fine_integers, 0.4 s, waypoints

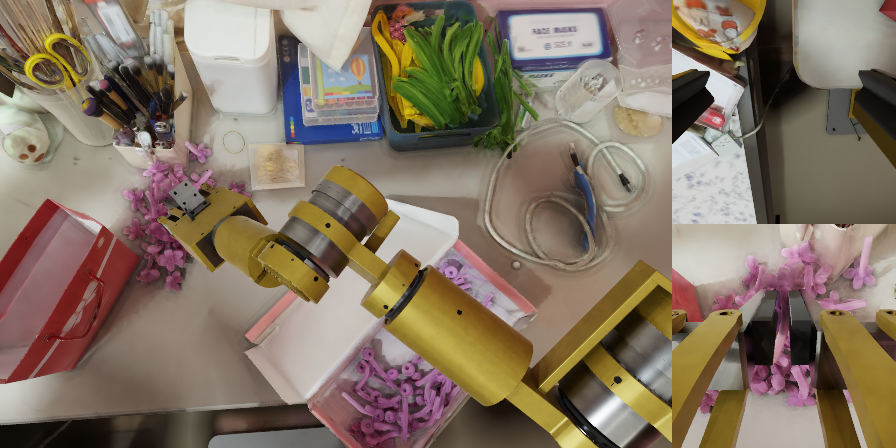R 575 127 87, 45 46 -77, 66 -75 -6, 8. L 339 482 150, -3 0 -100, -3 -100 0, 91. Camera 332 -49 774, 28 -8 -96, -6 -100 6
57519,12690,8665,-25449,-9245,-8825,777,33938,48209,15049,31406,-549,-516,9100

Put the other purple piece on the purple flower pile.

57491,12740,8686,-25453,-9241,-8826,1998,33932,48203,15039,31406,-537,-519,9100
